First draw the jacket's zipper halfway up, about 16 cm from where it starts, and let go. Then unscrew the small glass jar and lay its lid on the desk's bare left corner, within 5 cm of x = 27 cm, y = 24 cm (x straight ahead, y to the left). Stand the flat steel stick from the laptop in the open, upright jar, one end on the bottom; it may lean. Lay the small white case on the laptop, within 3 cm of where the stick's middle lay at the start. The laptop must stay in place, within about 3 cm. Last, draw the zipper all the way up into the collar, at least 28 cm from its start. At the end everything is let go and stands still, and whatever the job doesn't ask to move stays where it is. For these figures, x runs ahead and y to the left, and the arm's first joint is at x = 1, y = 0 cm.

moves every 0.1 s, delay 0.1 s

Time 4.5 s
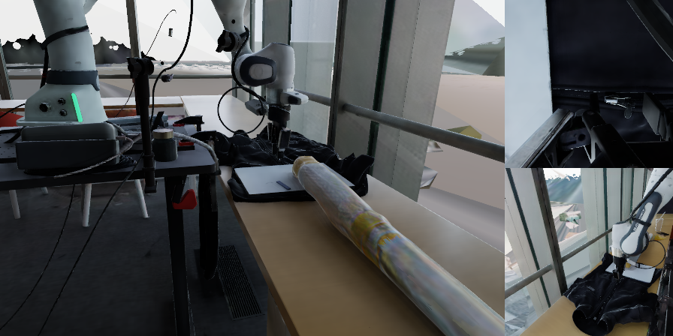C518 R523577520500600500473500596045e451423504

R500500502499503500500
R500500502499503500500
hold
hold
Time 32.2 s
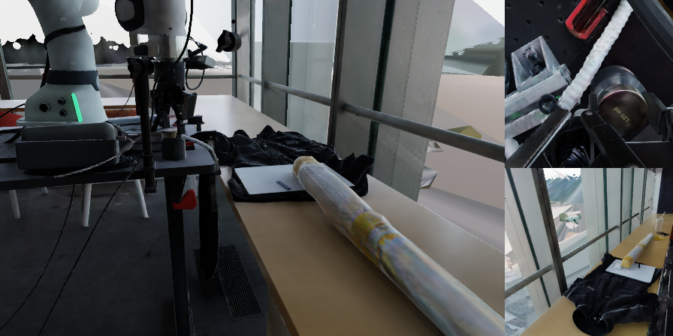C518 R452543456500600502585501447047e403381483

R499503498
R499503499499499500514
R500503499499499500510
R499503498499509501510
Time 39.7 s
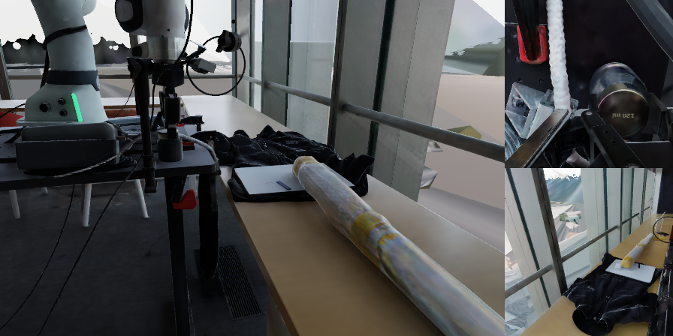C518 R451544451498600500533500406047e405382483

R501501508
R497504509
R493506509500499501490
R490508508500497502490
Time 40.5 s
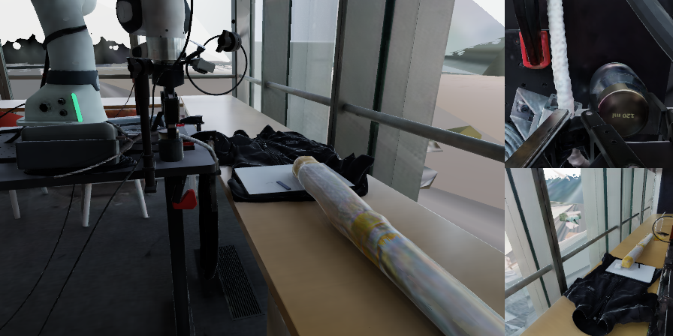C518 R451544452499600501531501405047e405382483

R487509508500476503490
R487509508500474503490
R487509508500472503490
R487509508500471502490
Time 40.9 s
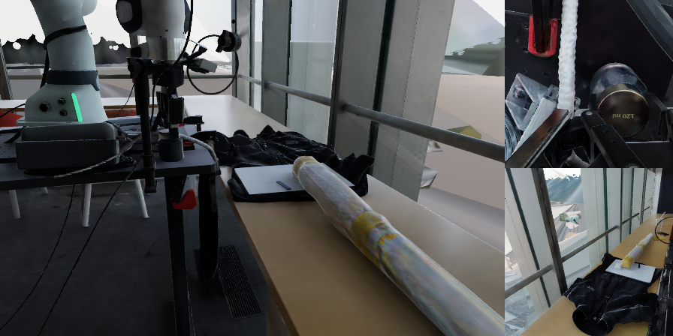C518 R451544452499600502548502412047e405382483

R486509507500471502490
R486509507499471502490
R485509506499472502490
R487507505499474502490
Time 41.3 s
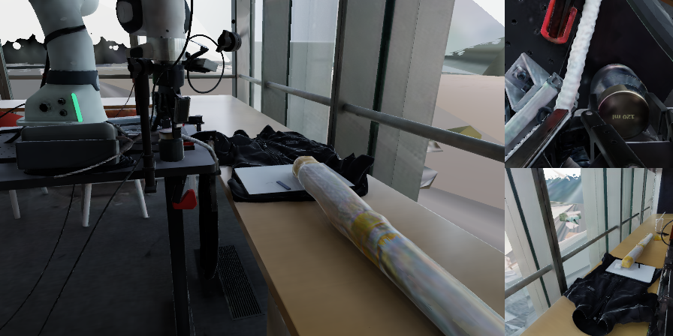C518 R451544453499600502567502426047e405382483

R489506504499476501490
R494503502498482500490
R499500501498487499490
R499497502498491499490
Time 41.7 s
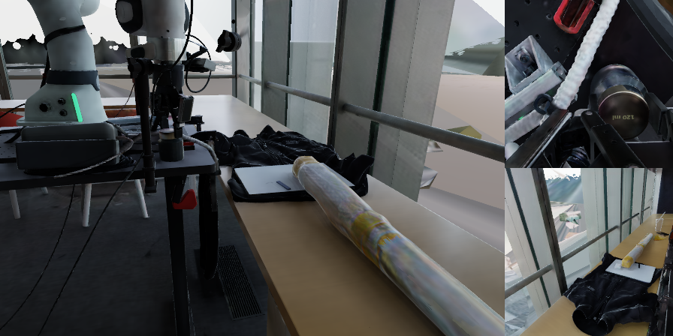C518 R451544453499600502579502439047e405382482

R498495501498493499490
R498491501498495499490
R498487502499497498490
R499485504
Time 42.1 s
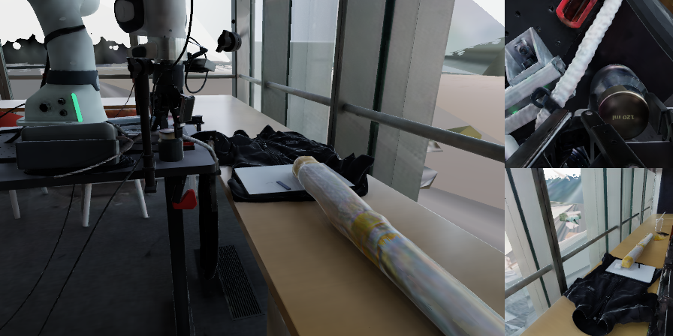C518 R451544452498600500582502443047e404381482

R500483507
R500486508
R499489508
R498492508
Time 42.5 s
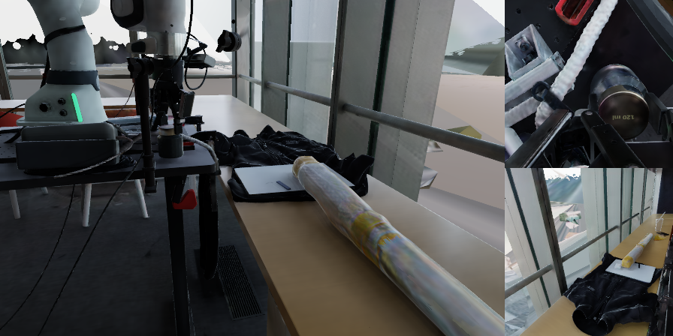C518 R451542452499600500582501443047e401380481

R498494507
R498495506
R499495506
R499495505
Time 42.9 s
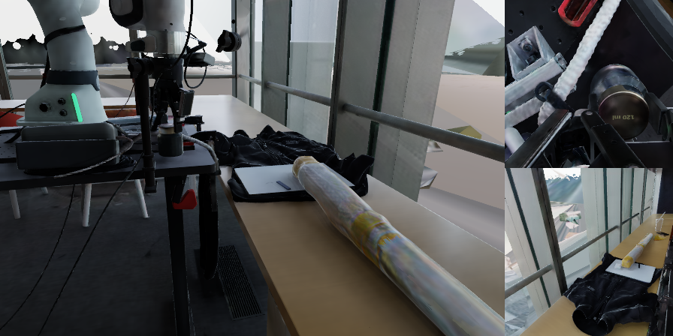C518 R451541452499600500582501443047e399380481

R500496504
R500497502
hold
hold
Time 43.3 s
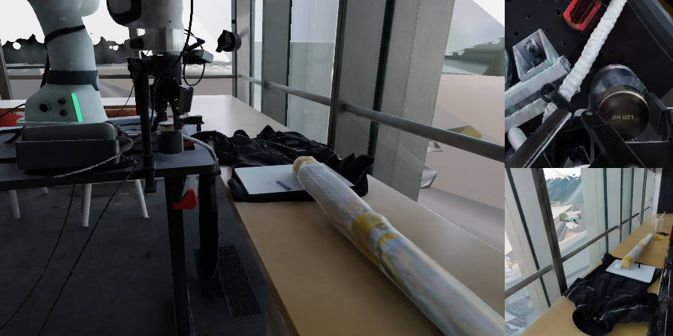C518 R451540454500600500583500444047e396379481

hold
R500502499
R500502499
R500502499
R500502499
R500502499
R500502499
R500502499
R500502499
R501501499
R502500499
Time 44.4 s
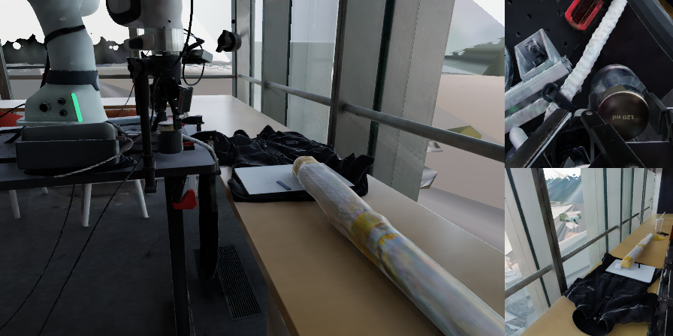C518 R450540454500600501583500444047e396379481

R502500498
R503500498
R502500499
R502500499
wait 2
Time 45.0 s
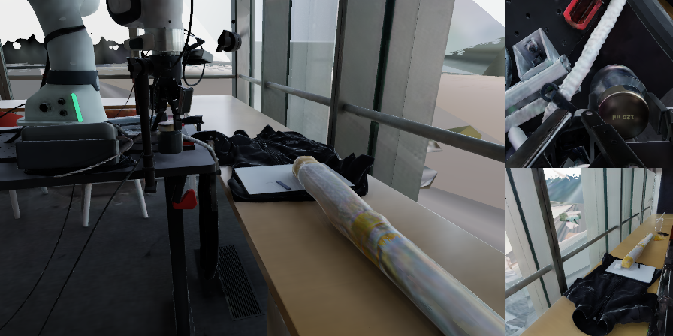C518 R450540454500600500583500444047e396379481

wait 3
R502501502500509500490
R503503503499518500490
R504505502499532500490
R504507502500542501490
R503509501500545501490
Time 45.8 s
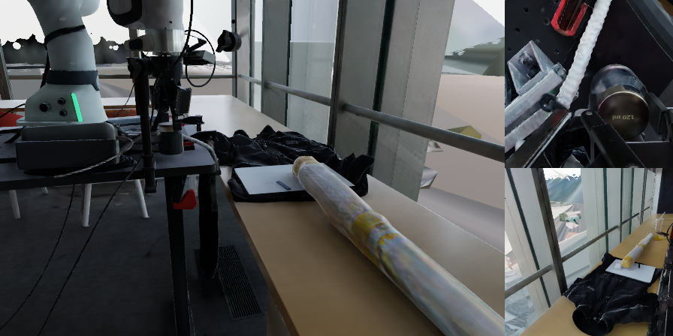C518 R451540453500600500574499432047e397380481

R504510500500544500490
R503510501500531500490
R502511502500518500490
R498511503500508501490
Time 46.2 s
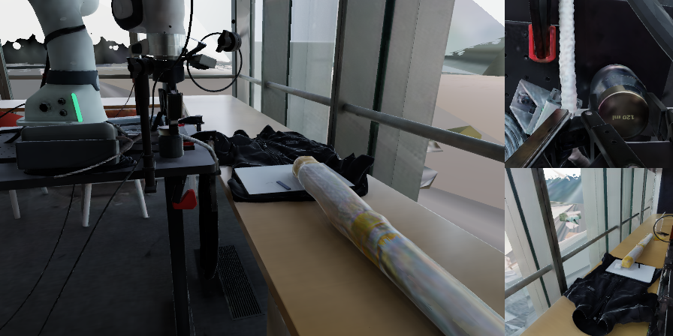C518 R451543453500600500538500407047e402381482

R494511505501504503490
R490511505501502503490
R487512506502501504490
R487512506501500504490
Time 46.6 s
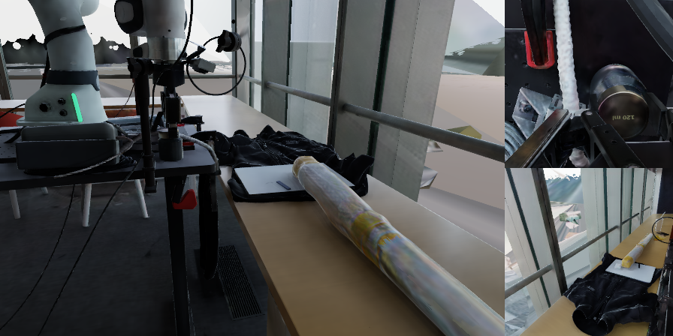C518 R451544453500600500532500405047e405382483

R487512505501499504490
R487512505501498504490
R487511505501498504490
R487511505501498504490
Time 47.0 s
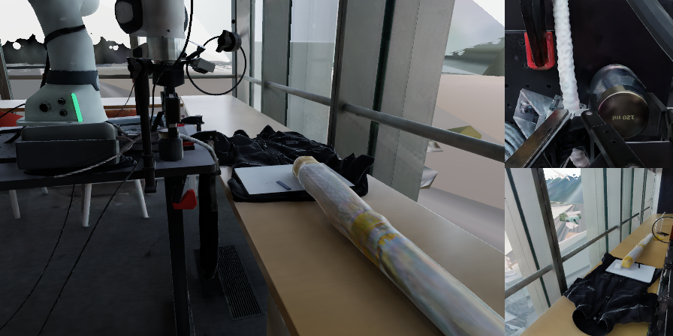C518 R451544453500600500531500405047e405382483

R487511505501498504490
R487511505501498504490
R487511505501498504490
R487511505501498504490
R487511505501498504490
R487511505501499504490
R487511505501499504490
R486513506501499505490
R484514507501498505490
R484514507501494505490
R484514507501490505490
R483514507501485505490
R483514507502481505490
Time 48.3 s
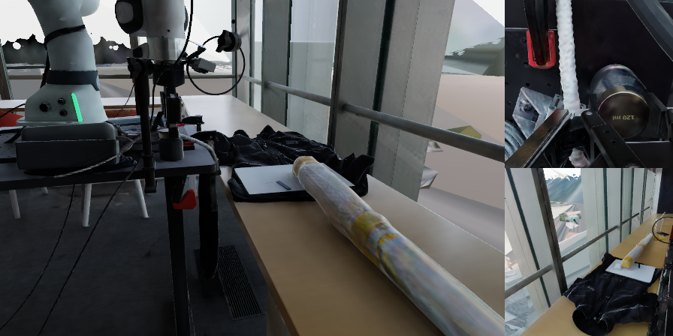C518 R451544454500600500535500406047e405382483

R482514507502478506490
R481514506502476506490
R480514505501476506490
R479514505501475506490
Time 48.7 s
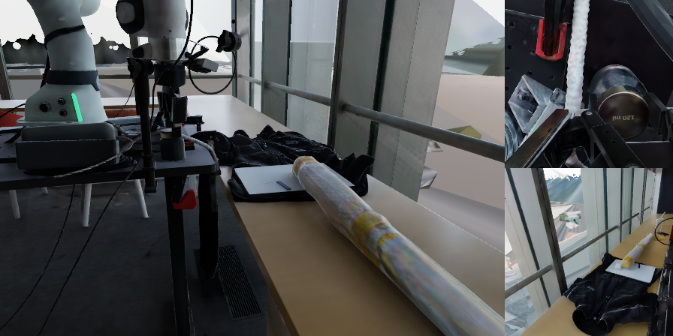C518 R452544455500600500552500415047e405382483

R479514504501475505490
R478513504502475505490
R478513503502476505490
R478513503502478505490
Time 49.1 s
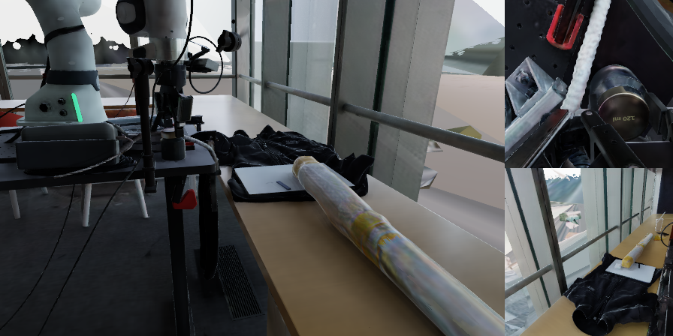C518 R452545455500600500570500428047e405382482

R478513503501482505490
R479513504501485505490
R482511503501490505490
R485508502500493504490
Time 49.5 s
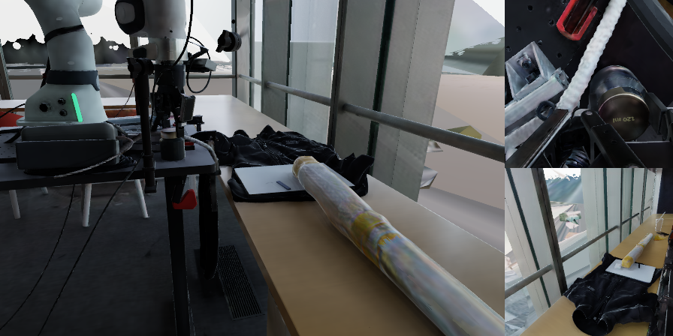C518 R452545455500600500580500440047e405382482

R492503499500495502490
R498499497500496500490
R498496497
R498494497
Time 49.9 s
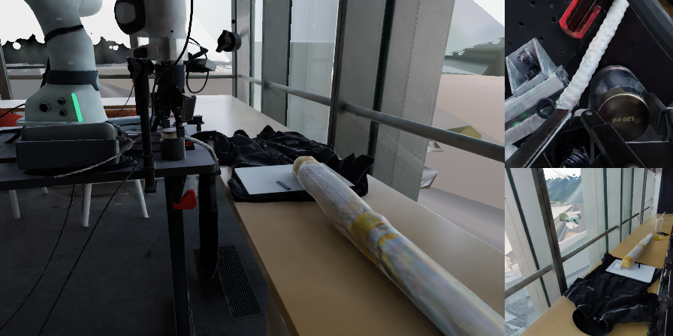C518 R452545455500600500582500442047e405382482

R498490497
R498486498
R498483500
R497482502
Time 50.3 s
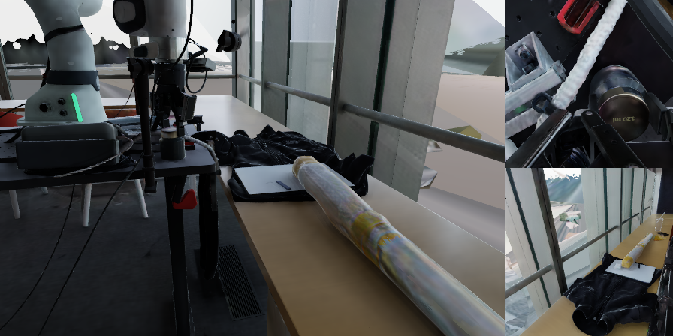C518 R452544454500600499583499444047e404381482

R496485503
R495488503
R494492503
R493494503
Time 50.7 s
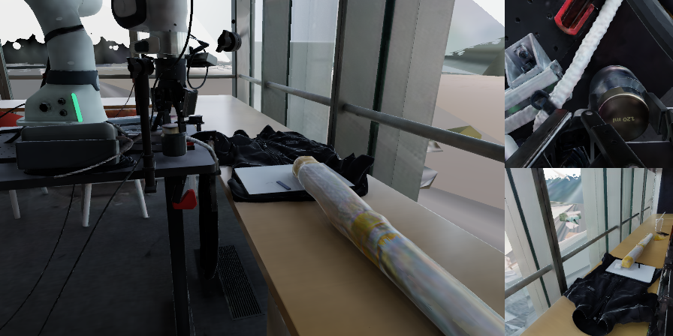C518 R453541454501600499583499444047e400380481

R492494503
R492494503
R493494503
R496495502
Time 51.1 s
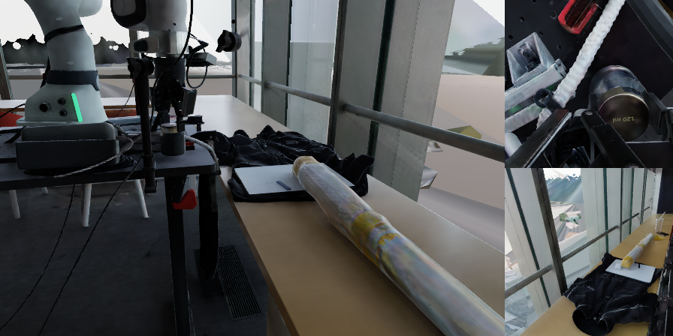C518 R452541454500600499583500444047e399380482

R498497501
hold
hold
hold
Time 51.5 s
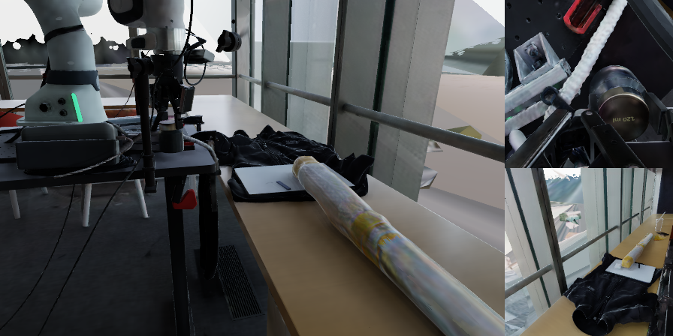C518 R451539455500600500583500444047e396379482

hold
hold
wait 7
R502500499
R502500499
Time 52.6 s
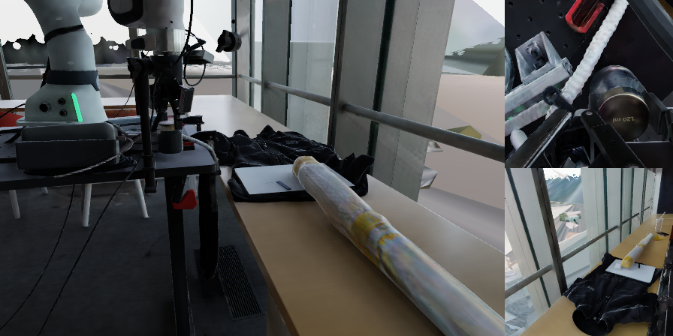C518 R451540455499600500583501444047e397379482

R502500499
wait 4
R501503501
R501506501
R501508501
R502510501
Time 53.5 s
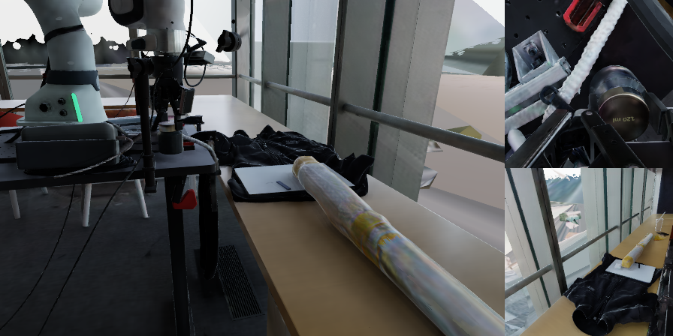C518 R451540454499600500583500444047e398380481

R503512502
R503510503
R503509504
R503507503
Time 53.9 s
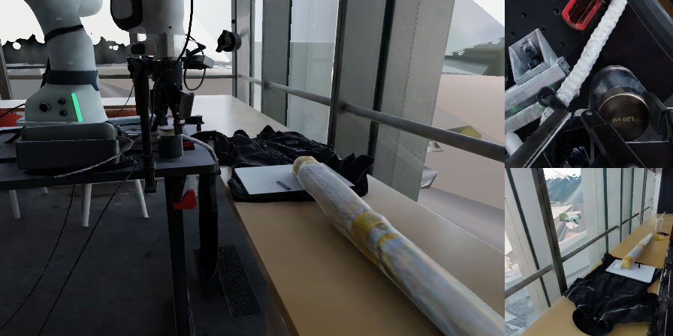C518 R451543454499600500583501444047e402381481

R503504503
R503502503
R503501503
R503500503
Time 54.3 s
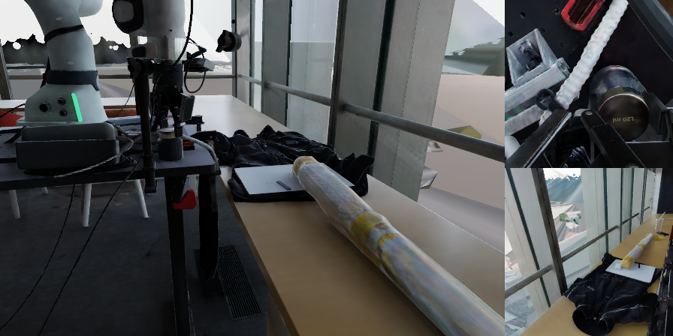C518 R451544454499600500583501444047e404381481

R503500503
R502500503
R501500502
R500501502
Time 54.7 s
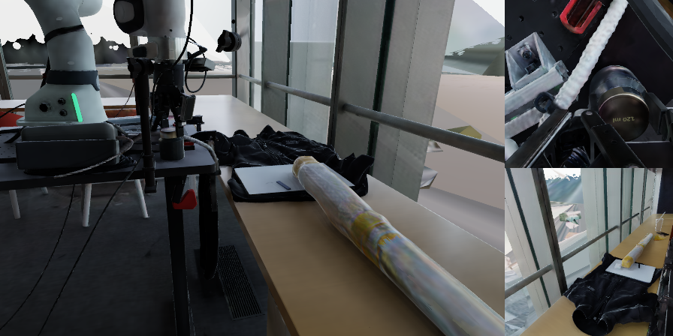C518 R451544454500600500583500444047e404381482

R500500501
hold
hold
hold
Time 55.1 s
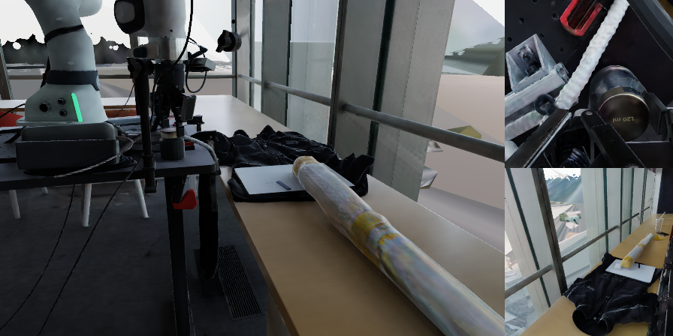C518 R452544455500600500583500444047e404381482

R500500500500500500514
R500499500500500500510
R500500499500508500510
R499500498500516500500
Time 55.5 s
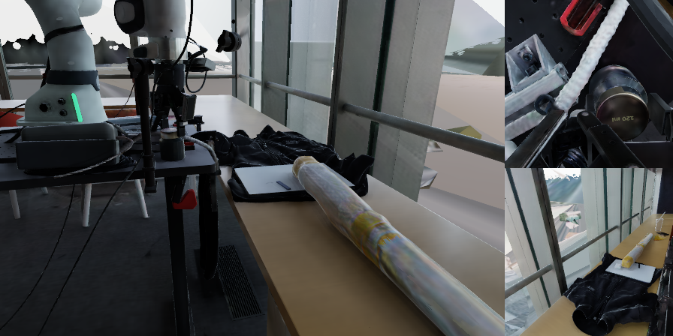C518 R452544455500600500583500444055e404381482

R499499498500528500500
R499499497500537500500
R500499497500539500500
R500499498500539500500
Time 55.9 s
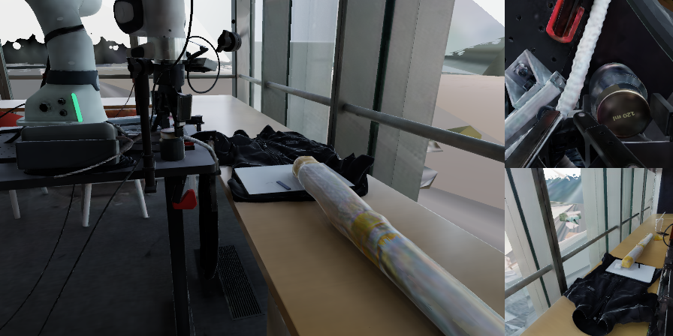C518 R451544454500600500567500425057e404381482

R500499498500534500500
R500499498500529501500
R500499499500520501500
R500499499500512501500
